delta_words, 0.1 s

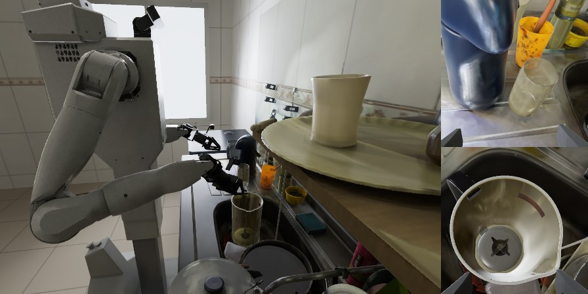R 65 471 767, 57 72 40, 68 -14 -72, 59. L -11 427 1159, 88 46 -9, -1 -16 -99, 69. Camera 784, 0 34 94, 100 0 0

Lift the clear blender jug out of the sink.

R right 1 down 1 away 3 tipnear 6 ccw 8 tipleft 3 open 1 L left 7 up 9 near 19 tipnear 3 cw 3 tipleft 1 open 1
